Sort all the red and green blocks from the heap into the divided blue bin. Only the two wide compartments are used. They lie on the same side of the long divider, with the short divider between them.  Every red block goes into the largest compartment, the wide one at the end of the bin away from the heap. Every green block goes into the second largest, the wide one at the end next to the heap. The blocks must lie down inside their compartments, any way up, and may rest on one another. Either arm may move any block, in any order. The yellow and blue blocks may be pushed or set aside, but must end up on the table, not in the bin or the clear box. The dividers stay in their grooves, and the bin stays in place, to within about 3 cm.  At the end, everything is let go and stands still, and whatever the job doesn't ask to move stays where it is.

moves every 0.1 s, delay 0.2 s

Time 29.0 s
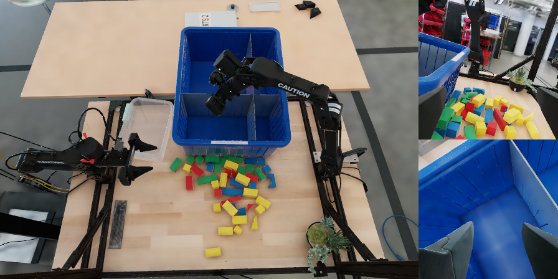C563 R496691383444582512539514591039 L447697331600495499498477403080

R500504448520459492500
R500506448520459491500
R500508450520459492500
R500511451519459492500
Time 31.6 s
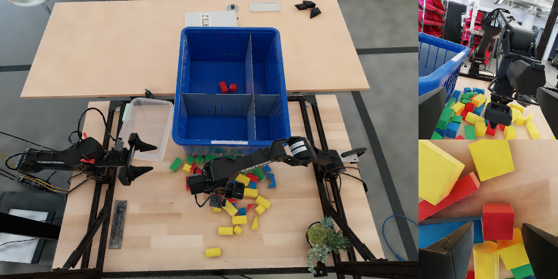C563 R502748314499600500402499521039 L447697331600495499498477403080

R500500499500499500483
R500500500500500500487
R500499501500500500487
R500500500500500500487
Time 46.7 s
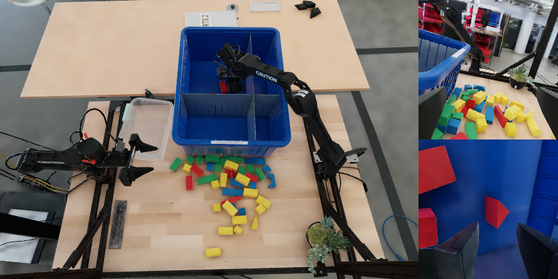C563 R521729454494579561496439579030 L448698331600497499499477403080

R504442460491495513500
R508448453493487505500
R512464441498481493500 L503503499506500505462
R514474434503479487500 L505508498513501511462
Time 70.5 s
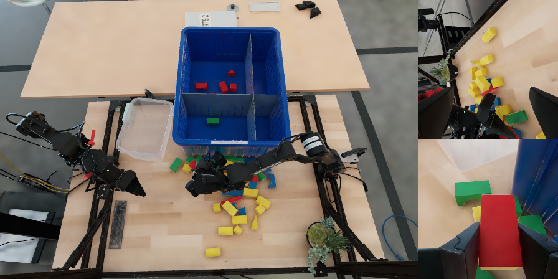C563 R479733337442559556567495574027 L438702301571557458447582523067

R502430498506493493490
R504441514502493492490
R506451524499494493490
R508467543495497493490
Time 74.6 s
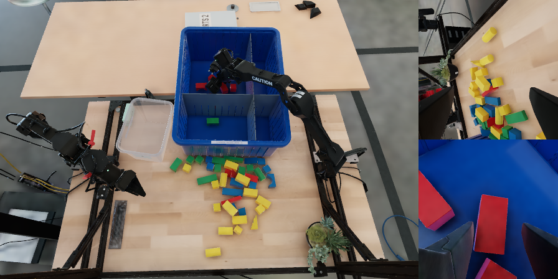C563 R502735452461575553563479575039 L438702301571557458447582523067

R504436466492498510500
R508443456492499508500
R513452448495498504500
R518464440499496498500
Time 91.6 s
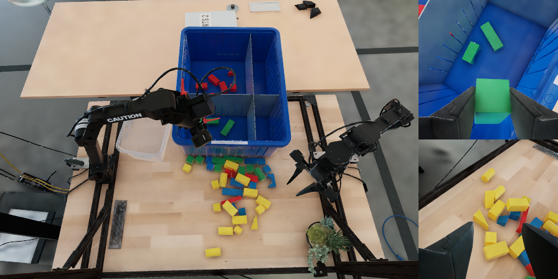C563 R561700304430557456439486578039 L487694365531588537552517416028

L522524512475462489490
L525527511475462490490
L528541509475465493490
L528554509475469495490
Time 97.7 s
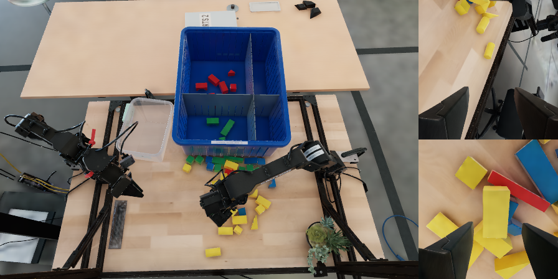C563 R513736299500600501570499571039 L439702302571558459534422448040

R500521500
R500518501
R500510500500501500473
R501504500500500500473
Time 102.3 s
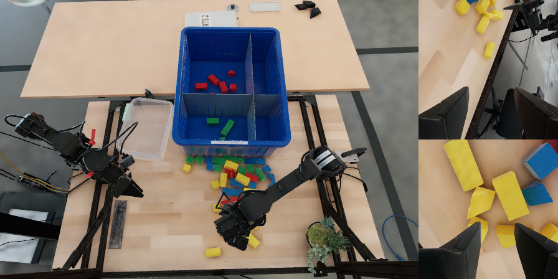C563 R521735285500600498531501595027 L439702301571558459534422448040

R477509535502469501500
R480509531502473501500
R485507523502480501500
R488505517502485501500
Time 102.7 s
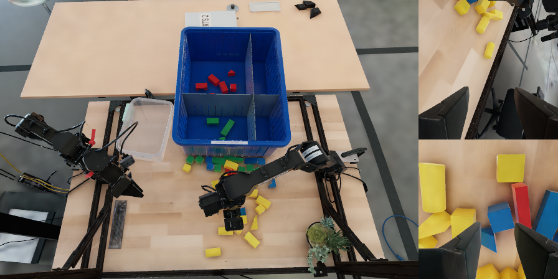C563 R511738299500600499487501599027 L439702301571558459534422448040

R494503508501493501500
R498501503
hold
hold
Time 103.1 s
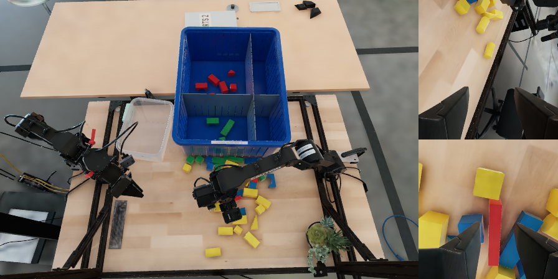C563 R507740305499600501470499595027 L439702301571558459534422448040

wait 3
R500509500
R500517500
R499521499
R499522499
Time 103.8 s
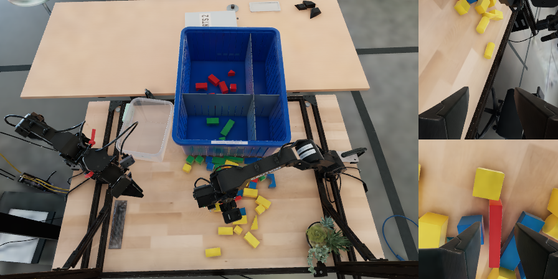C563 R507742305499600501471499596027 L439702301571558459534422448040

R499519500
R499516500
R500508500500500500474
R500503500500500500474
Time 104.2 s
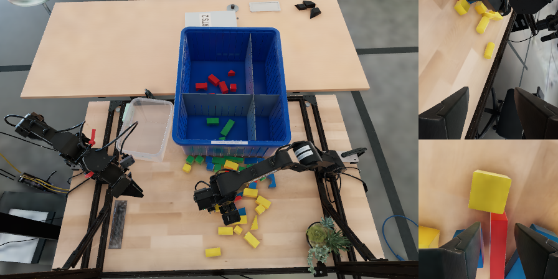C563 R507750305499600501471499596027 L439702301571558459534422448040

R500500500500500500486
R500500500500500500488
R500500500500500500488
R500500500500500500488
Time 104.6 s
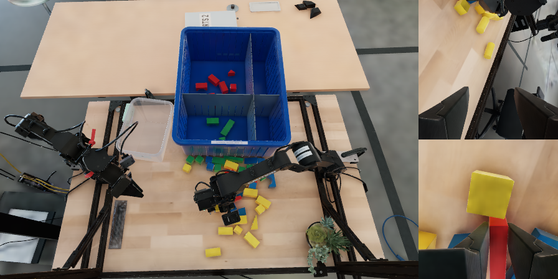C563 R507752305499600501471499596013 L439702301571558459534422448040

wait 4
R500485500
R501471500
R501451507500501501490
R501440513500503503490
R502435526500506505490
R503435534500509507490
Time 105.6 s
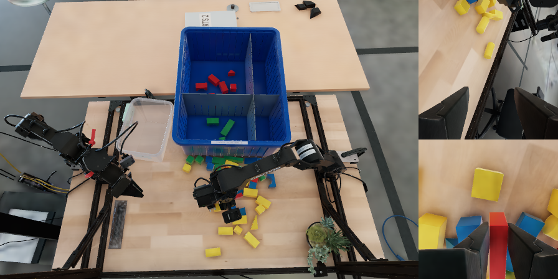C563 R507738306498600501472499596013 L439702301571558459534422448040

R503438541500513509490
R504439545499515511490
R505442549499517513490
R505445551499517514490
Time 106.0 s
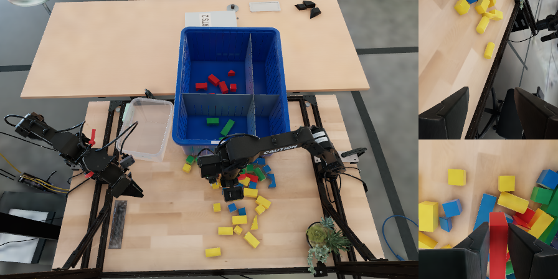C563 R507713320488599501486497599013 L439702301571558459534422448040

R506453557504513513490
R506460562509507511490
R506473570516501507490
R505484574519497503490
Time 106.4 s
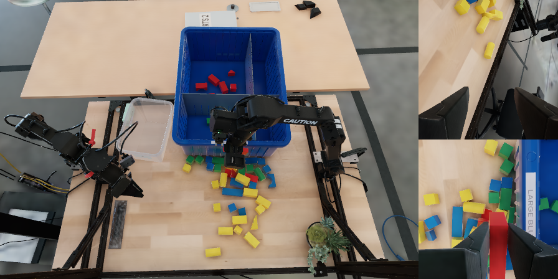C563 R509692342471595507507495600013 L439702301571558459534422448040

R505494576521496499490
R505498575521497497490
R506502575518498495490
R506505575516498494490
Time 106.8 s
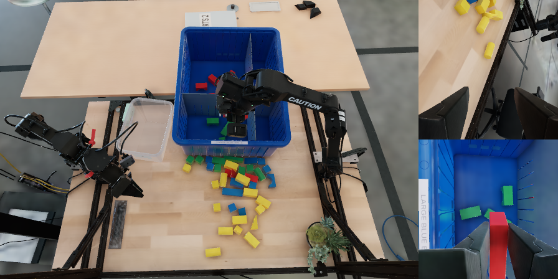C563 R510686372467589530504470595013 L439702301571558459534422448040

R505510574509502498490
R505515574504506502490
R504522571494514509490
R504526569488518515490
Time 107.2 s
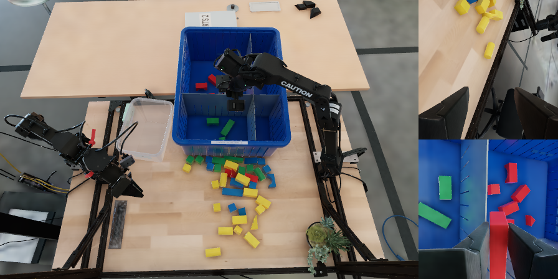C563 R511689402471584545503453588013 L439702301571558459534422448040

R504532563485520517490
R504535560486518515490
R504542546493511504490
R505546534498505495490
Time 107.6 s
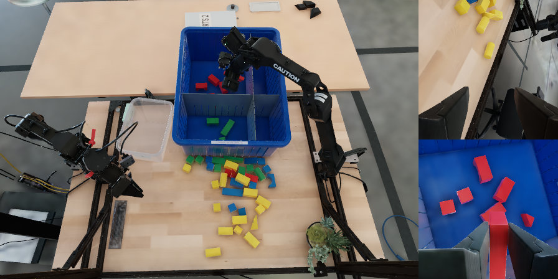C563 R513701429466585540532471590014 L439702301571558459534422448040

R504552518505497481490
R504556508510493471490
R505547507509493475490
R505537509505495484490
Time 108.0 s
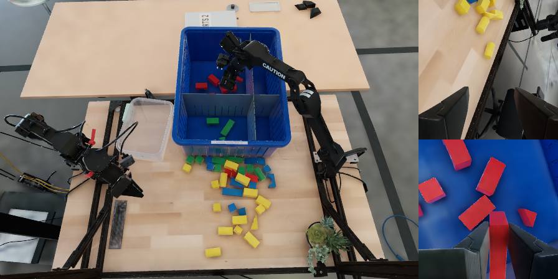C563 R514720441479589542533466588014 L439702301571558459534422448040

R505526511501498494490
R504521509
R502511505500500500514
R501503502500500500514
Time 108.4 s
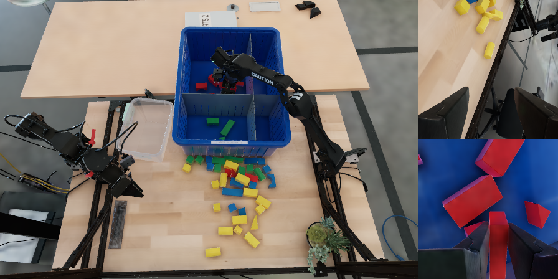C563 R516735444494588547519455587014 L439702301571558459534422448040

R500502500500500500512
hold
hold
hold
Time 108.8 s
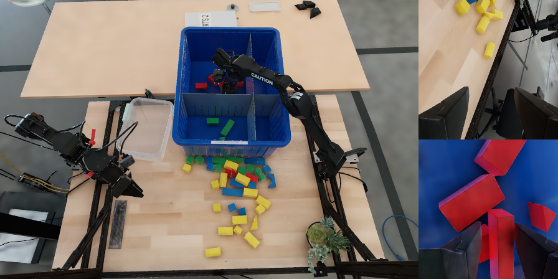C563 R516737445494588547519455587026 L439702301571558459534422448040

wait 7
R501489493
R502478487
R502459488498500507539
R502446491496500515539
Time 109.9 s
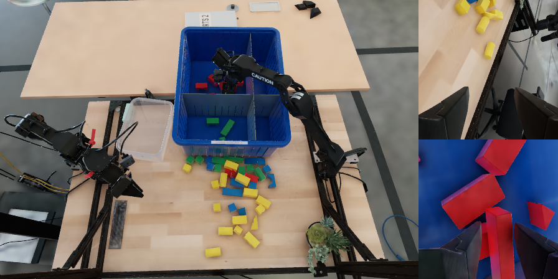C563 R517736444494588547519455587026 L439702301571558459534422448040

R502441487494500521527
R501441482493501522507
R501449466497497512500
R500454453502493503500
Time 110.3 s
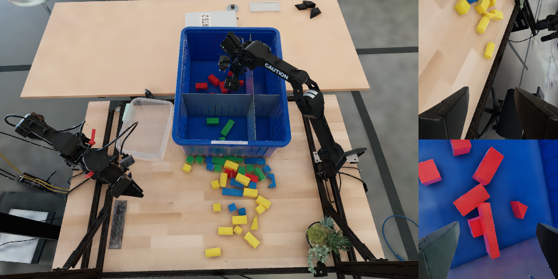C563 R518713439476588542528465590064 L439702301571558459534422448040

R500464442507488494500
R500471438508485490500
R500481433508482487500
R500489431506480486500
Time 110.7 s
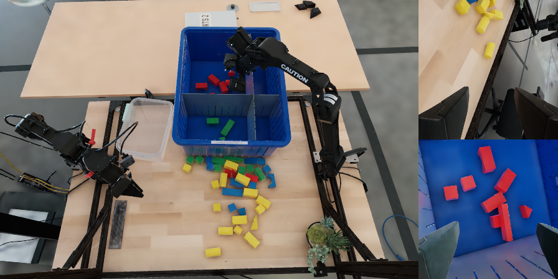C563 R518695419468586541519463591065 L439702301571558459534422448040

R500495430504478486500
R500498430503476487500
R500501429501475488500
R500502429499475489500
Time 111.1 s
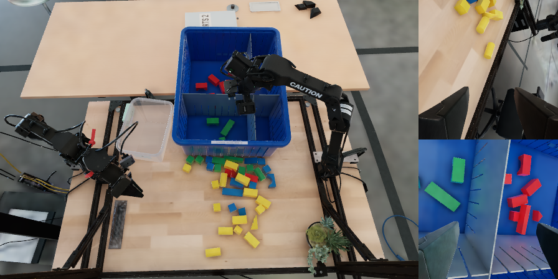C563 R518690391472588539484455588065 L439702301571558459534422448040

R501504429498474490500
R501506428499473490500
R502514430501470489500
R502521433503468487500
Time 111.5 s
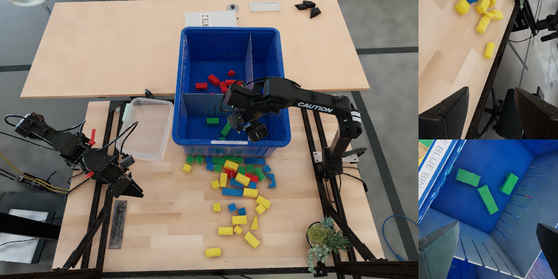C563 R519691362473592529448461576065 L439702301571558459534422448040

R503535443505470485500
R504545450505473483500
R506557463502485482500
R507562472499494483500
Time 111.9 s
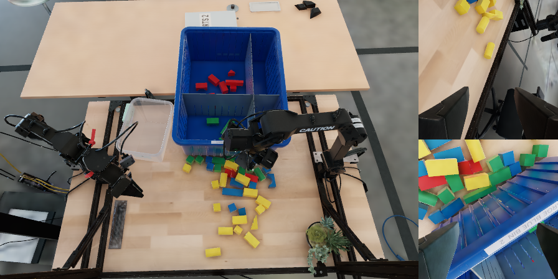C563 R522701337480595523415471545065 L439702301571558459534422448040

R507559482496503486500
R506552487494506489500
R504538492494508493500
R503529494495508495500
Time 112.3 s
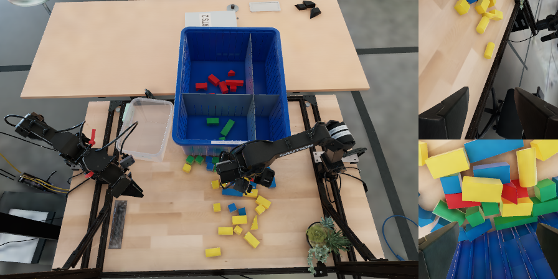C563 R525724327499598521408491538065 L439702301571558459534422448040

R501514497497505497500
R500505499
hold
hold
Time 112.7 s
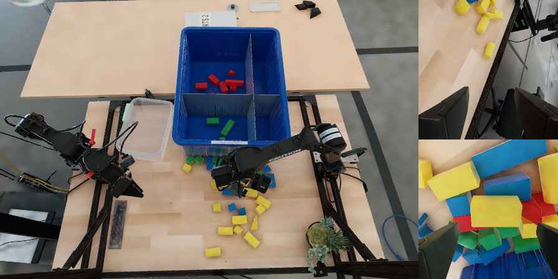C563 R526734325507599516412499547065 L439702301571558459534422448040

hold
R501508501
R502517503
R502522504
R502521504
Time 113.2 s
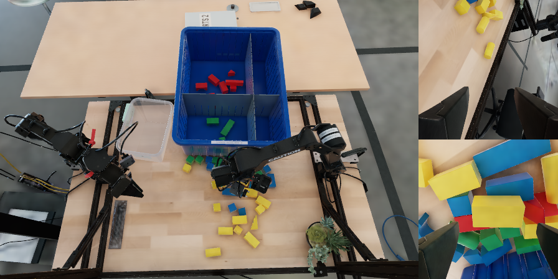C563 R526736325508599515412499547065 L439702301571558459534422448040

R502518503
R501516502
R500510501500500500476
R500504501500500500476
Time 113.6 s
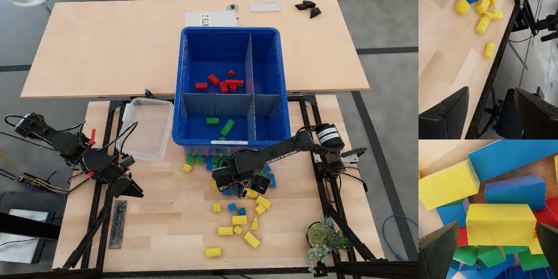C563 R527744326507599515412499547065 L439702301571558459534422448040

R499500500500500501485
R500500500500500500486
R501500500500500500486
R500500501500500500486
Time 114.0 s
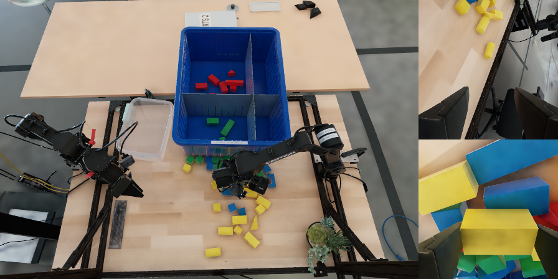C563 R527745327507599515412499547055 L439702301571558459534422448040

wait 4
R500488500
R501475500
R506468500502497500490
R512468499503495499490
R529475498504493497490
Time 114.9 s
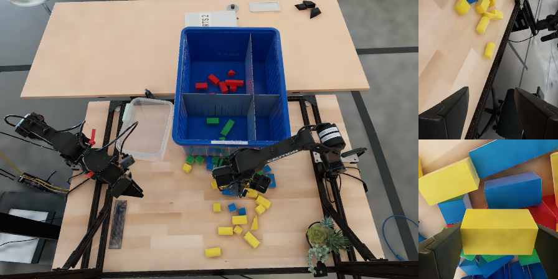C563 R527739327507599516411499547055 L439702301571558459534422448040

R542483497504492497490
R557496497504494497490
R564503498503496497490
R567512499500499499490
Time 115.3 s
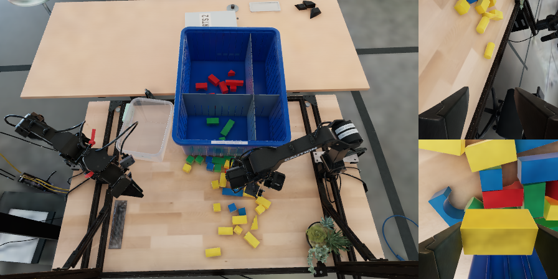C563 R540730326509597522407500537055 L439702301571558459534422448040

R565516500498502501490
R558524502496506503490
R551530502495510504490
R533535503496509502490
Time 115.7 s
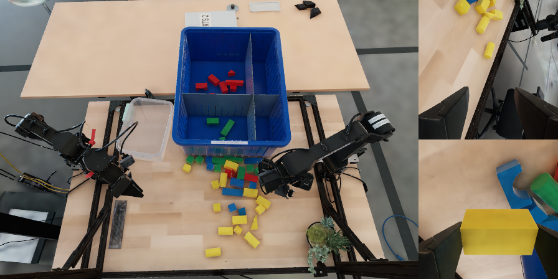C563 R566735327509597522407500537055 L439702301571558459534422448040

R518535503497505501490
R506527502
R503521502
R501511501500500500514
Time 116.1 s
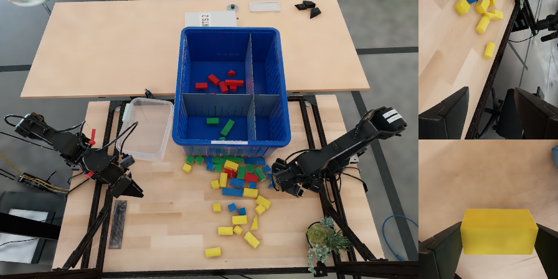C563 R578746328507598516411499546055 L439702301571558459534422448040

R502504500500500500514
R500500500500500500511
hold
hold
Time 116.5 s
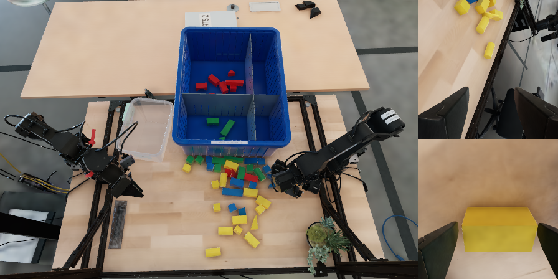C563 R578752328507599515411499546066 L439702301571558459534422448040

hold
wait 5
R499487498 L505503502508503499500
R498474496 L511506505516506499500
R492456488497495508500 L519508508526512498500
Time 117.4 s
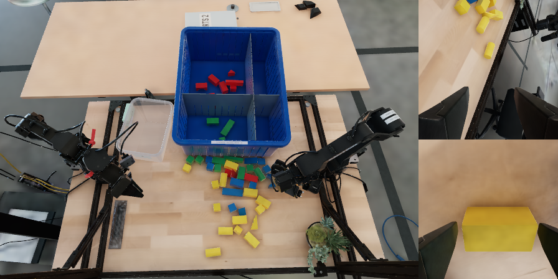C563 R578751328507599515412499547067 L439702302571558459534422447040

R487446482494490515500 L524512510533516499500
R480442475486489527500 L528514511536521500500
R477443472480490535500 L530515511536524502500
R476446470476493538500 L531515512534527503500
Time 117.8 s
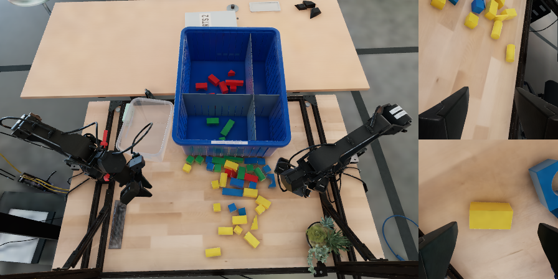C563 R575733323492599508409489540067 L447706305564571471521448417040

R477448471474495537500 L530516512532529504500
R480454474477495532500 L532516513529530504500
R483459477480496527500 L533516513527532505500
R488469483485497520500 L534516512525534505500
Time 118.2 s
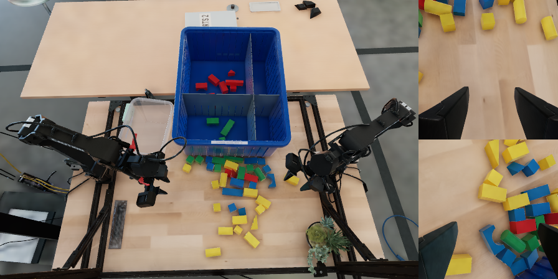C563 R565712311447580474418459540067 L459713310550586485487490401040

R491476487488498515500 L534516513523535506500
R495488493494498508500 L536516513520537505500
R499497498498499502500 L537517514519537505500
L539518514516537504500
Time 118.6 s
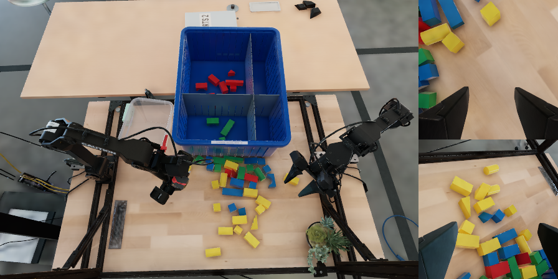C563 R561700304430557457429448547067 L472720315536593493442517421040

L539519515515538504500
L542519517512538503500
L543519516511538502500
L539518515509533500500
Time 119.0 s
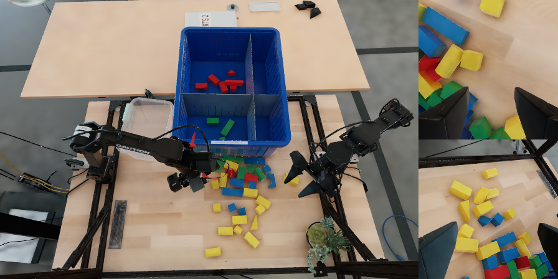C563 R561700304430557456429448547067 L487728322527596497409524466040

L534516514507529499500
L525511510505522499500
L519508507503517499500
L510504504502508500500
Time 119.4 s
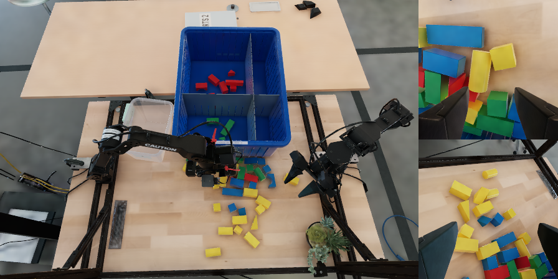C563 R561700304430556456429448547067 L501736329524597496404524511040

L503501501
hold
hold
hold
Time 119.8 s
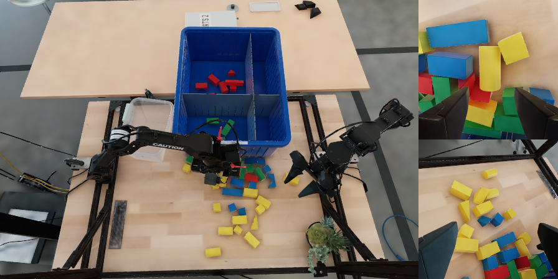C563 R561700304430556456429448547067 L505737330523597495405524522040

hold
L503508499500499503500
L506516498501499506500
L506521498502499507500
L505521498502499506500
L505521499501499503500
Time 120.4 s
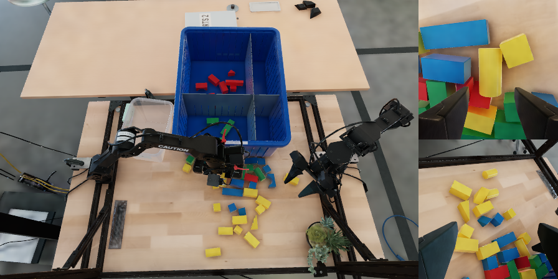C563 R561700304430556456429448547067 L506740330519598495404520521040

L505522498
L503520499
L503517499
L501510500500500500472
